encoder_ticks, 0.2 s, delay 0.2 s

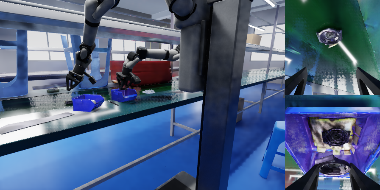R joints -30 5 -68 -96 -80 -22 -86, 366 167 77, 33 3 -94, -10 99 -1, 42. L joints -61 54 -82 -72 -38 2 -48, 472 443 91, 22 41 -88, -87 49 1, 69. Camera -455 676 237, 76 -61 -21, -62 -78 0
1708,2100,1273,950,1142,1803,1071,42,1353,2667,1112,1228,1619,2069,1505,69

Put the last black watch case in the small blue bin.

1681,2101,1249,953,1158,1829,1088,32,1431,2592,1164,1337,1612,2116,1513,70
